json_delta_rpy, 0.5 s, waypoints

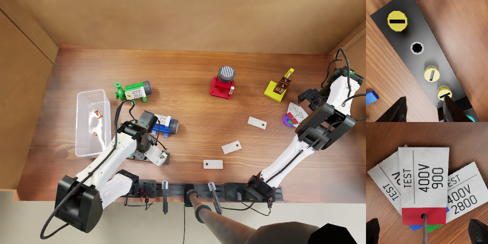R 367 -521 90, 0 2 -100, -85 -53 0, 79. L 151 188 88, 0 -2 -100, -83 55 -1, 30. Camera -37 23 930, 36 2 -93, 4 -100 -1

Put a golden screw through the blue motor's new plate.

{"right": {"position": {"x": 0.1, "y": 0.0, "z": 0.0}, "rotation": {"roll": -0.1, "pitch": -0.1, "yaw": 0.0}}, "left": {"position": {"x": -8.4, "y": 5.0, "z": -24.5}, "rotation": {"roll": 1.1, "pitch": 0.2, "yaw": 0.1}}}
